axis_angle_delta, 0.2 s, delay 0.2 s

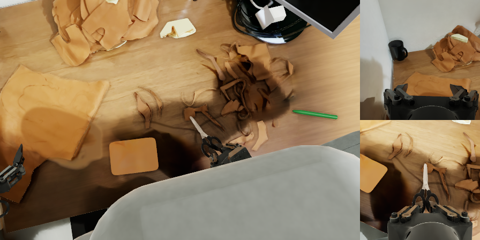R 200 -127 58, 46 18 -87, 37 -93 0, 14. L 304 347 228, 80 -18 -57, -24 -97 -3, 89. Camera 112 -15 1082, 17 -4 -98, -25 -97 0

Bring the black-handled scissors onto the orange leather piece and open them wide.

right position: 0.7 5.9 2.1; rotation: -0.01 -0.01 1.00 21.2; gripper: 0.0
